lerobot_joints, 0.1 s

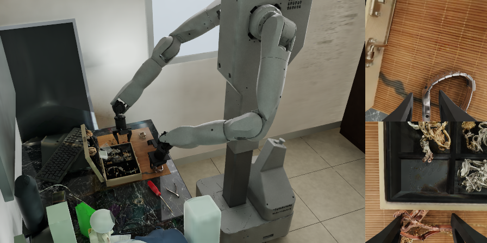R joints -52 -22 89 38 -15 -4 50, 657 -148 23, 1 34 -94, 100 -1 1, 54. L joints 29 34 -65 -76 -1 31 31, 552 104 32, 26 -29 -92, -95 -22 -20, 29. Torso joints -123. Base. Camera 901 1522 1304, -28 -78 -56, -94 34 0
{"right_j1.pos": -52.4, "right_j2.pos": -22.2, "right_j3.pos": 88.9, "right_j4.pos": 37.8, "right_j5.pos": -14.9, "right_j6.pos": -3.6, "right_j7.pos": 49.6, "right_grip.pos": 60, "left_j1.pos": 29.1, "left_j2.pos": 34.0, "left_j3.pos": -65.1, "left_j4.pos": -75.5, "left_j5.pos": -1.0, "left_j6.pos": 31.0, "left_j7.pos": 31.2, "left_grip.pos": 33, "t1.pos": -122.6, "forward.pos": 0.0, "left.pos": 0.0, "turn_left.pos": 0.0}

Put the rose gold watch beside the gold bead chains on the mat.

{"right_j1.pos": -52.5, "right_j2.pos": -24.3, "right_j3.pos": 89.1, "right_j4.pos": 42.0, "right_j5.pos": -14.9, "right_j6.pos": -6.1, "right_j7.pos": 50.1, "right_grip.pos": 14, "left_j1.pos": 29.1, "left_j2.pos": 34.0, "left_j3.pos": -65.1, "left_j4.pos": -75.5, "left_j5.pos": -1.0, "left_j6.pos": 31.0, "left_j7.pos": 31.2, "left_grip.pos": 33, "t1.pos": -122.6, "forward.pos": 0.0, "left.pos": 0.0, "turn_left.pos": 0.0}
